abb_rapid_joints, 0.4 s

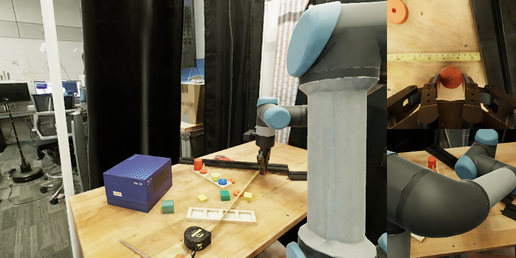R joints -228 -77 108 -120 -90 -62, 455 -304 47, 0 1 -100, 24 -97 -1, 34. Camera 52 474 444, 71 -66 -25, -69 -73 -3
MoveAbsJ [-228.0,-77.0,107.7,-120.1,-89.7,-61.9], vmax, fine, tool0;
g_MoveTo 33.6;

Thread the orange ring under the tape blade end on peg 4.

MoveAbsJ [-227.9,-77.5,107.6,-120.0,-89.8,-61.9], vmax, fine, tool0;
g_MoveTo 16.9;
